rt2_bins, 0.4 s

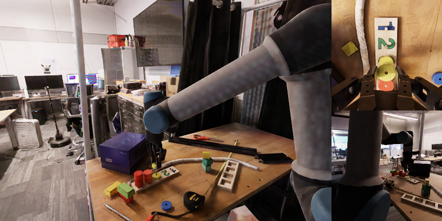R 547 78 86, 0 -1 -100, -99 17 0, 32. Camera 48 473 471, 71 -66 -24, -68 -73 -3

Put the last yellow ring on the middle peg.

0 128 128 124 128 128 128 255
